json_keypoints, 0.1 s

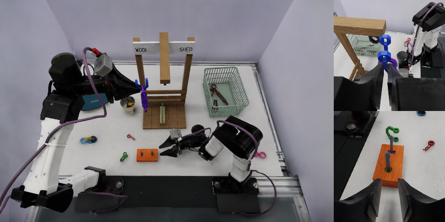R 150 27 65, -15 98 -12, 99 15 -1, 26. L 212 103 462, 18 -98 -3, -98 -18 -1, 6. Camera -165 14 956, 51 -1 -86, 0 -100 1
{"right": {"points": [168.6, -90.5, 79.1, 127.6, 23.8, 65.1, 173.3, 30.7, 64.5]}, "left": {"points": [190.5, 221.1, 466.1, 199.3, 100.8, 461.9, 224.8, 105.4, 462.1]}}

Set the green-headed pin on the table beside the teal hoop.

{"right": {"points": [164.5, -74.1, 77.8, 124.6, 40.5, 64.3, 170.3, 47.1, 63.9]}, "left": {"points": [190.4, 221.1, 466.2, 202.2, 101.3, 462.0, 221.9, 104.9, 462.1]}}
